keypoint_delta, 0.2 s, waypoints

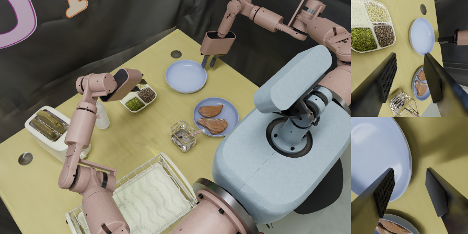R 164 1059 966, -25 96 -9, 90 26 34, 41. L -141 909 717, 41 71 57, 70 -65 31, 36. Camera 1131, 0 85 53, 100 0 0

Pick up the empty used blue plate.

R500500500504501501496499498 L501502500504498500497503497
